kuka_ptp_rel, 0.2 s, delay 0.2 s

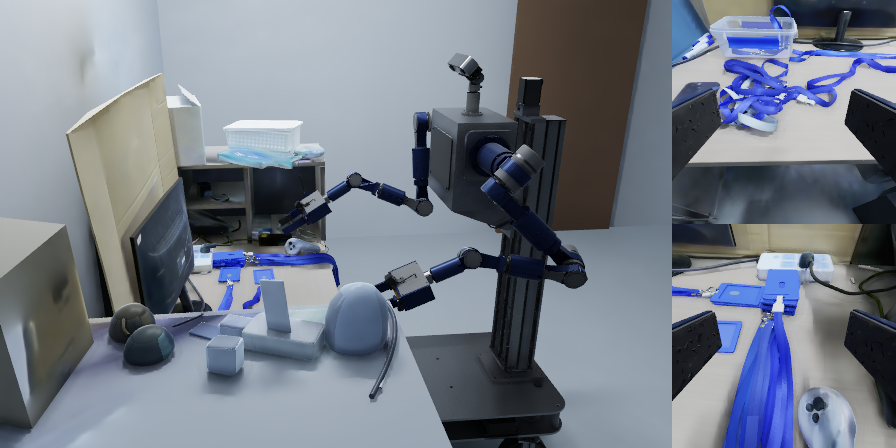R joints -92 101 94 -114 5 54 -18, 582 -237 130, 86 10 -51, 12 -99 0, 86. L joints -43 -89 108 -144 32 33 -21, 385 392 133, 92 -1 -38, 0 -100 1, 86. Camera 614 1772 869, -10 -93 -34, -99 11 0

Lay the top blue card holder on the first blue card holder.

R: PTP_REL {A1 9.03, A2 1.32, A3 2.09, A4 14.41, A5 -4.01, A6 -5.01, A7 1.58}
